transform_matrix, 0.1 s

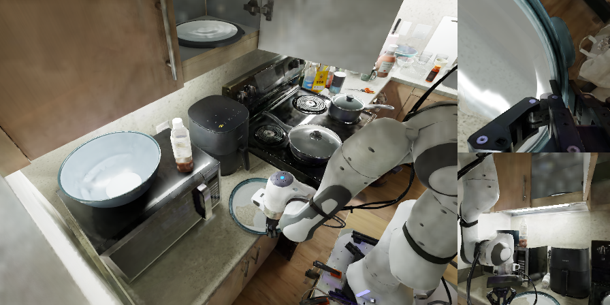R 378 65 21, 0 1 -100, -66 75 1, 14. Camera 235 532 930, 43 -57 -70, -80 -60 0
matrix: -0.754 -0.657 -0.003 0.378 -0.657 0.754 0.007 0.065 -0.002 0.007 -1.000 0.021; gripper: 0.014

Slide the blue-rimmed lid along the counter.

matrix: -0.755 -0.655 -0.003 0.378 -0.655 0.755 0.006 0.065 -0.002 0.007 -1.000 0.021; gripper: 0.000
